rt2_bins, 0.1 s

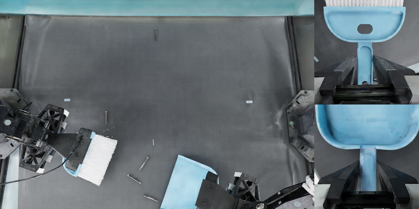R -205 -176 58, 7 19 -98, 95 -32 1, 23. L -66 255 101, 0 1 -100, -95 31 0, 24. Camera -171 -11 815, 28 1 -96, 1 -100 -1

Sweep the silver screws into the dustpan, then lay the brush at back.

0 127 128 126 128 128 128 255 127 125 127 128 128 128 255
